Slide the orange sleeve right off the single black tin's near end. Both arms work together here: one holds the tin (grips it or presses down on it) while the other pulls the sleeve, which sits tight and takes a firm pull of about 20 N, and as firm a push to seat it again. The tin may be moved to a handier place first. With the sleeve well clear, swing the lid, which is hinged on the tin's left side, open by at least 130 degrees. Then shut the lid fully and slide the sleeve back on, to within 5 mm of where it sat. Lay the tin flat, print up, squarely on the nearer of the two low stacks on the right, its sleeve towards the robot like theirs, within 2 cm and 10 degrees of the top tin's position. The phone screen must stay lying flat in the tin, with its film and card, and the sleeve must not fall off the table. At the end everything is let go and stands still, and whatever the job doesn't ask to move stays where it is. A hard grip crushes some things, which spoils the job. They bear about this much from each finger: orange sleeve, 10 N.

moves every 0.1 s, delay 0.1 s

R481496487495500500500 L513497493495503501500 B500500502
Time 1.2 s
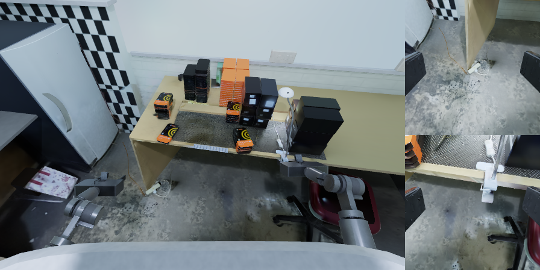C546 R605699393499567574600499502094e609657256 L389709377496566575600504502094e388659239 E500547

R461488476490500500500 L526496484489506501500
R454485473489500501500 L530495483487506501500
R454487473488500501500 L530495483487506502500
R455486473488500500500 L530494483487507502500
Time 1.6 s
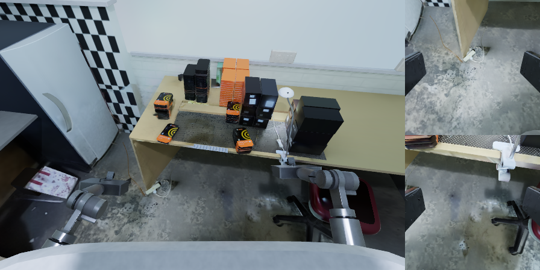C546 R591697382500578562600499501094e600657258 L399707371500577564600506493094e387659244 E500547

R454485473489500501500 L530494483487507501500
R454486473489500501500 L530494483487507501500
R453486473489500501500 L530494483487506502500
R454486473489500501500 L530494483487506502500
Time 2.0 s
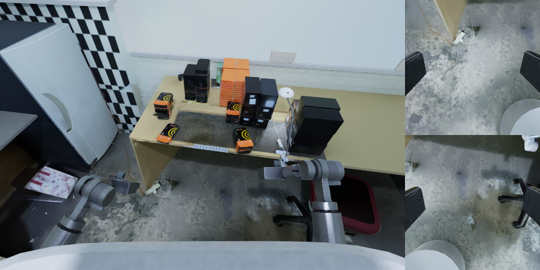C546 R573692368500589546600499501094e586655263 L412704364504588548598506482094e391658254 E500547

R453486474489499501500 L531493484488507501500
R454486474489500500500 L531493484488507501500
R454486473488500500500 L530493483487507501500
R452485473489499501500e477487518 L531492484487507501500
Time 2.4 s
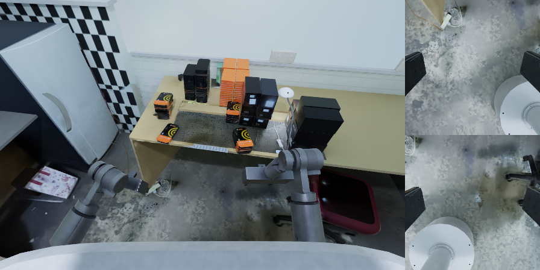C546 R555687355501596529600499501094e573651268 L426700357506595531596503471094e398656265 E500547

R454486472489500501500e482487518 L530493483487507502500
R473491486494499501500 L517496490493504501500
R492495500 L504499497
R498498503 L500501498
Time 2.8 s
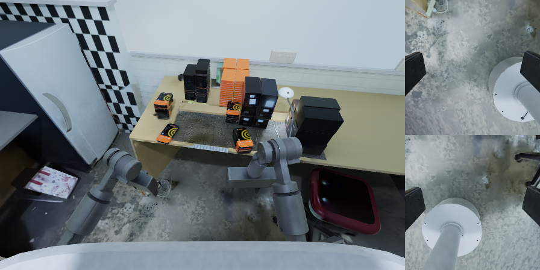C546 R540683346500599516600500501094e566647274 L436698353507598518593500463094e404653274 E500547

R498498503 L500502498
R498498503 L500502498
R499499502
R499499501
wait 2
B505500500
B510499500
B515499500
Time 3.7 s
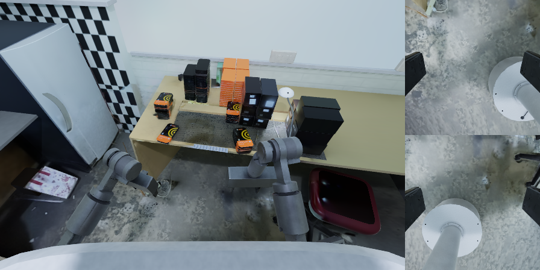C546 R540683346500599516600500501094e566647274 L436698353507598517593500463094e404653275 E500547

B519499500
B520498500
B520498500
B520498500
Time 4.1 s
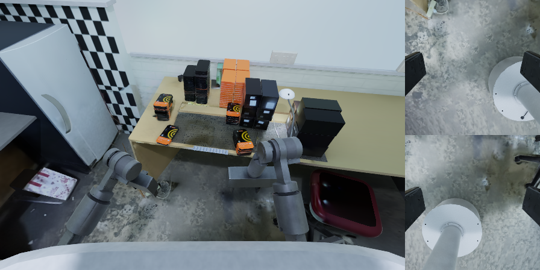C547 R543686346500599516600500501094e567650273 L438701353507598517593500463094e406655274 E500547

B520498500
B521498500
B521498500
B521498500
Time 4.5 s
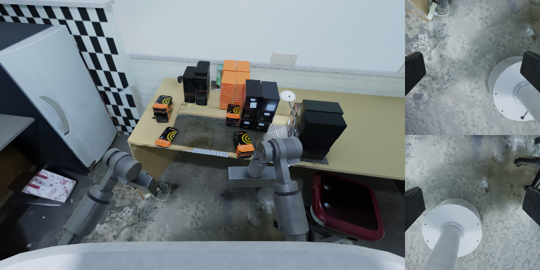C547 R543685342500599516600500500094e567649269 L438700350507598517592500462094e406654272 E500547

B521498500
B521499500
B521499500
B520499500
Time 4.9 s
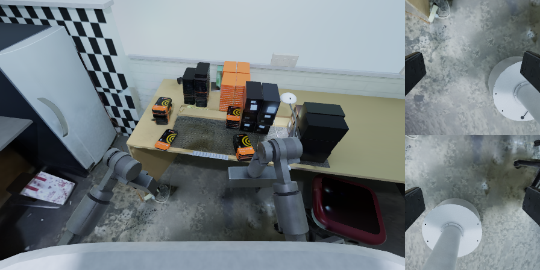C547 R539685348500599516600500500094e563649276 L434700356507598517593500462094e402655278 E500547

B520498500
B520498500
B521498501
B521498500
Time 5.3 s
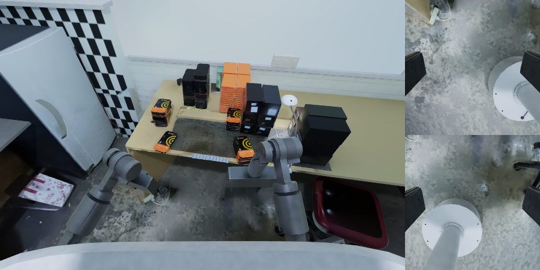C546 R538679344500599516600500501094e563643272 L433694351507598517593500463094e401649273 E500547

B521498500
B521498500
B521498500
B521498500
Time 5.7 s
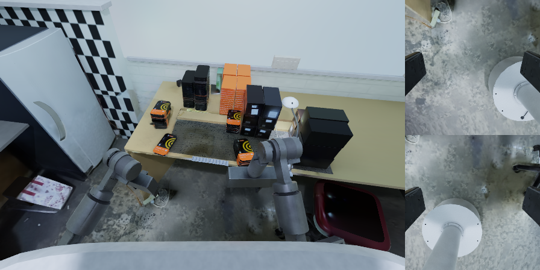C547 R543679347500599517600500501094e567642275 L438693355507598517593500463094e406648276 E500547

B521498500
B520498500
B520498500
B520498500
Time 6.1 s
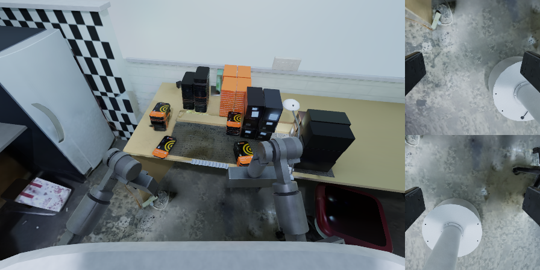C547 R539686349500599516600500502094e565650277 L434701355507598517593500464094e404656276 E500547

B521498500
B521498500
B521498500
B521499500
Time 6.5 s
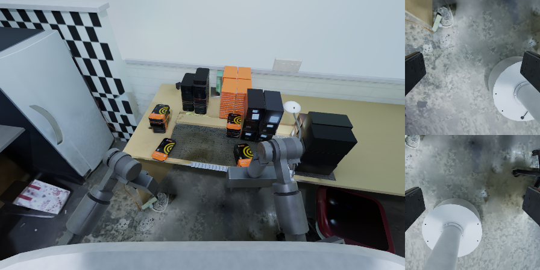C546 R541681349500599517600500501094e566645276 L436696356507598517593500463094e405651278 E500547

B521499500
B521499500
B520498500
B520498500
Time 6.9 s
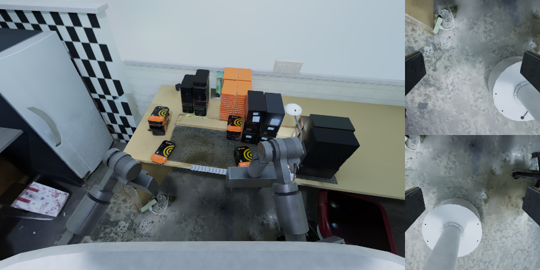C547 R541685345500599517600500500094e565648273 L436699354507598517592500462094e404654276 E500547

B520498500
B521498500
B521498500
B521498500
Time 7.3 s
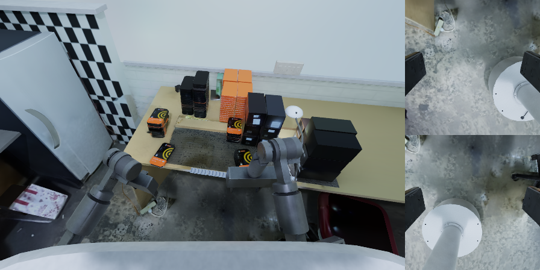C548 R540685341500599517600500499094e564649268 L435700350507598517592500461094e403655272 E500547

B521498500
B521498500
B521498500
B521498500
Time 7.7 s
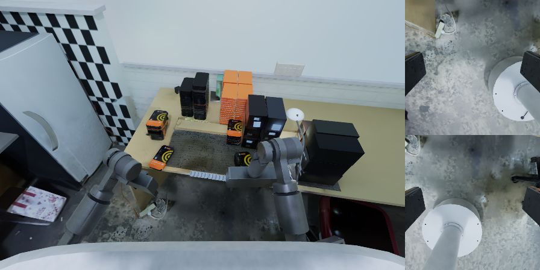C546 R543682344500599517600500502094e569646272 L438697350506598517593500464094e408652271 E500547

B520498500
B520498500
B520498500
B521498500
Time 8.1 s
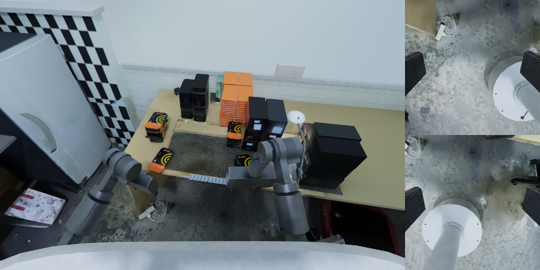C546 R544682347500599517600500501094e569646275 L439697354507598517593500463094e408652276 E500547

B521499500
B521499500
B521499500
B521498500
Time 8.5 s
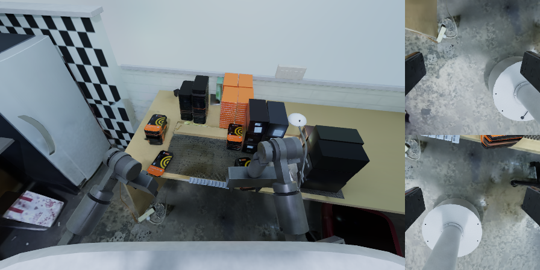C546 R542681346500599517600500498094e565645273 L438696356507598517592500461094e404650278 E500547

B521498500
B521498500
B520498500
B520498500
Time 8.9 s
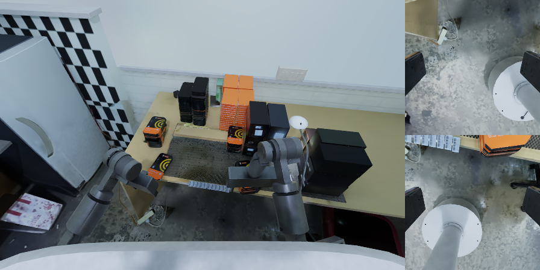C546 R540680346500599517600500500094e564644273 L435695354507598517593500462094e403650275 E500547

B520498500
B520498500
B521498500
B521498500
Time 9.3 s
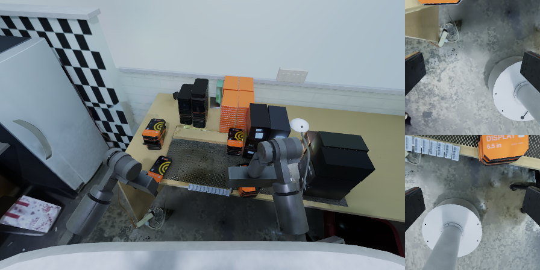C547 R543683342500599517600500500094e567647269 L439698350507598517592500462094e406653272 E500547

B521498500
B521498500
B521498500
B521498500
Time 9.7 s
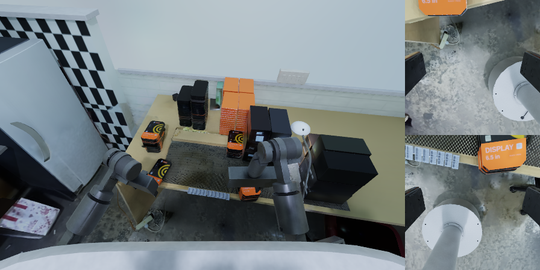C546 R543683346500599517600500501094e568646274 L438697353507598517593500463094e407652275 E500547

B521498500
B520498500
B520499500
B520499500
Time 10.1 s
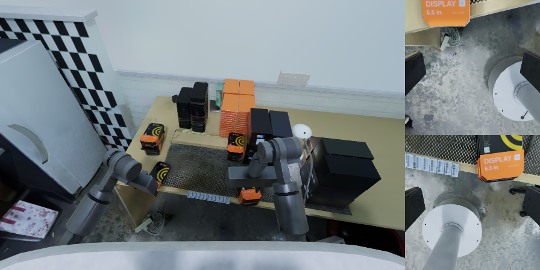C546 R543683348500599517600500500094e567647275 L438698355507598517593500462094e406653277 E500547

B521499500
B521498500
B521498500
B521498500
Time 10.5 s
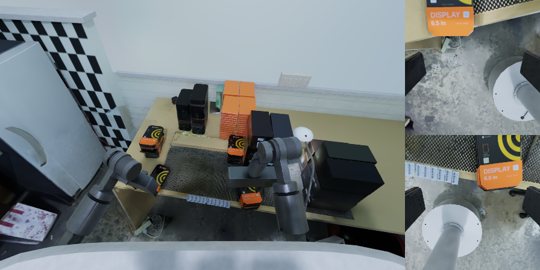C546 R538678346500599517600500501094e564642274 L433693353507598517593500463094e402648274 E500547

B521498500
B521498500
B520498500
B520498500
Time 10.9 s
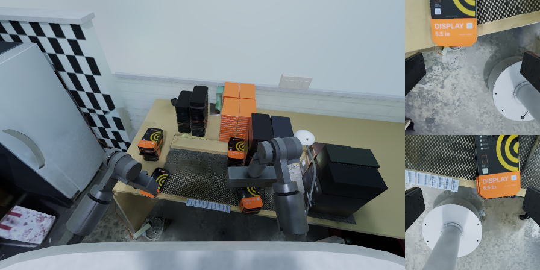C547 R541681344500599517600500501094e567644272 L437695351507598517593500463094e406650272 E500547

B520498500
B521498500
B521498500
B521498500
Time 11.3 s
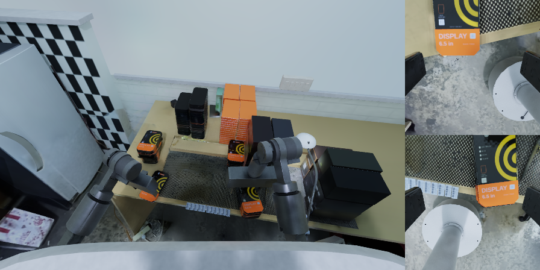C547 R541681346500599517600500500094e566645274 L437696354507598517593500462094e405650275 E500547

B521498500
B521498500
B521498500
B516499500
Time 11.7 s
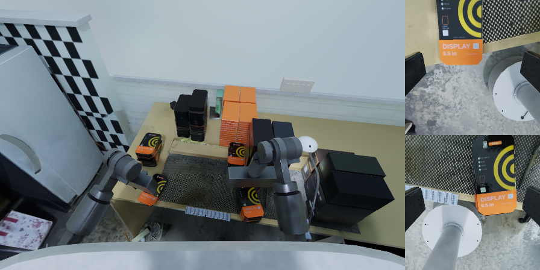C547 R539685343500599517600500500094e564649271 L435700351507598517593500462094e403655273 E500547

B511499500
B506499500
hold
hold
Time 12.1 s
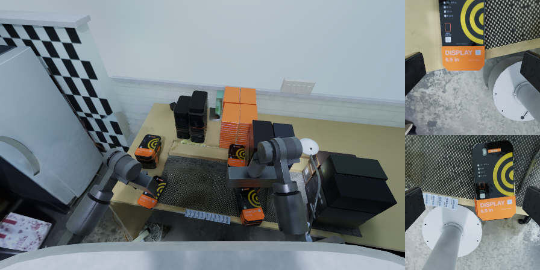C547 R542683345500599517600500500094e566646272 L437697352507598517593500462094e405652274 E500547

hold
L499521511
L498542522498499500500
L498547525
L498546526499500499500e491492517
L499532515e490495512
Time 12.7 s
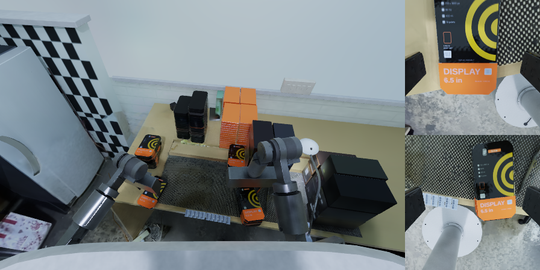C547 R542683345500599517600500500094e566646272 L436715360507599515593499463094e404651277 E500547

L498519504
L500509500
L500502500
hold
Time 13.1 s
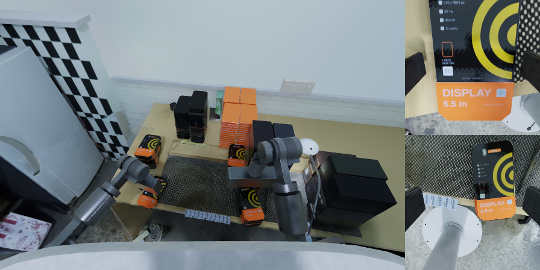C547 R542683345500599517600500500094e566646272 L435722363507599515593499463094e402650279 E500547

hold
L501502499
L503504499500500499500
L502507499
L500508500
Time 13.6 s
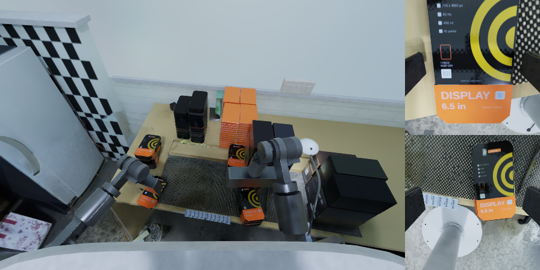C547 R542683345500599517600500500094e566646272 L436723363508599515593498463094e402650279 E500547

L500507500
L500506500
L500503500e494499502
Le494499502
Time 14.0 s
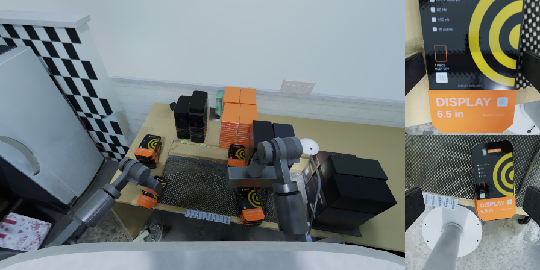C547 R542683345500599517600500500094e566646272 L436726363508599515593498463094e401650279 E500547

hold
hold
hold
L499500500500500500492
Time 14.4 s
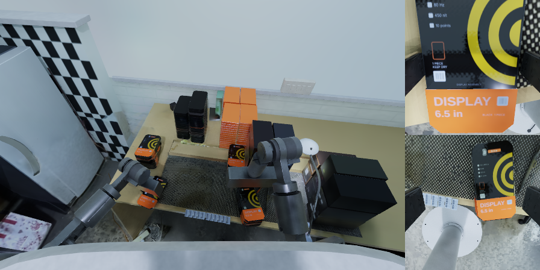C547 R542683345500599517600500500094e566646272 L436726363508599515593498463094e400650279 E500547

L500500500500500500492
L500500500500500500484
L500500500500500500484
L500500500500500500486
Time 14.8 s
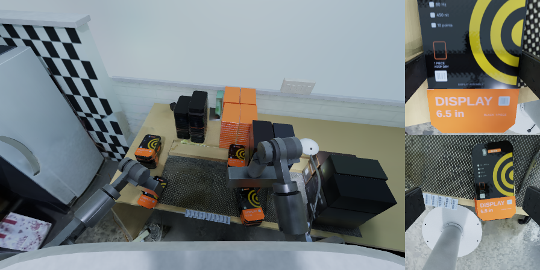C547 R542683345500599517600500500094e566646272 L436726363508599515593498463085e400650279 E500547

L500500500500500500492
L500500500500500500492
L500500500500500500492
hold
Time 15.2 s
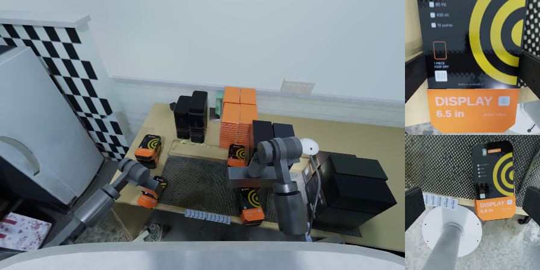C547 R542683345500599517600500500094e566646272 L436726363508599515593498463085e401650279 E500547

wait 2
R496508502501496500500 L510493496500497500490
R492515503501492500500 L519486491500493500490
R491518503501490500500 L525491494500487500490
R491518503501490500500e517505502 L527498498500482501490
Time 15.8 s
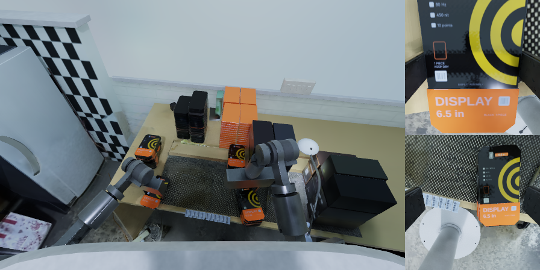C547 R539686346498598518600500508094e567647271 L441723361507599515596498471085e405650278 E500547

R491518503501491500500e519505504 L529499499500482501490e524496504
R491518504501490500500 L529500499500482500490e519495506
R491518503501490500500 L527500500500482500490
R491518503501491501500 L527499500500482501490
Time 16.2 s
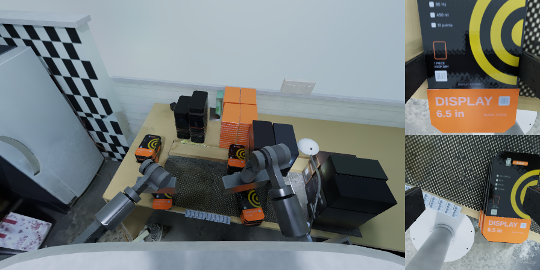C547 R535694347495598519597500524094e573649271 L453723359501599516600498500085e416649278 E500547

R491518503501491501500 L529499500500482501490
R491518503501490500500e512502503 L529499500500481501490e516489514
R490518503501490500500e512502505 L528499500500481500490e511488517
R491518504501490500500 L527498501500483500490
